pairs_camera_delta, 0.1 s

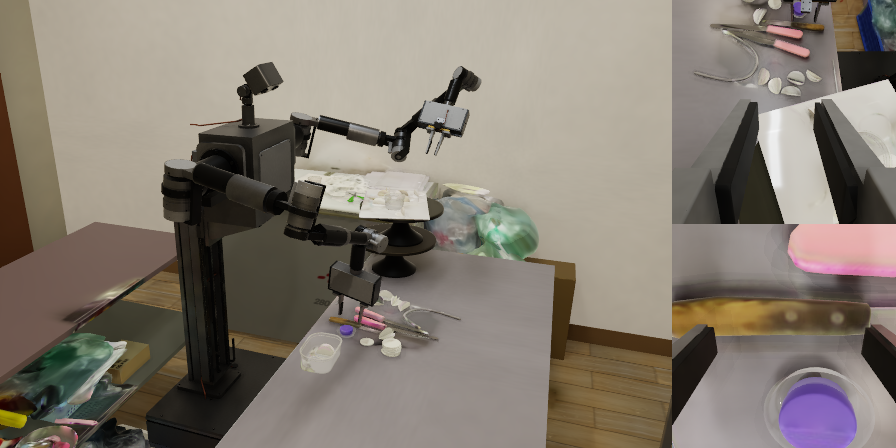R 44 282 1855, -9 87 49, 87 31 -39, 61. L 319 -243 1986, -35 92 -18, -90 -27 34, 22. Camera 941, 0 -94 -34

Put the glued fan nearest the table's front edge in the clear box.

R: position x=+16 y=-18 z=+50 rotation rx=-4.0 ry=+5.9 rz=+1.4 | L: position x=+0 y=+0 z=+0 grip=+1
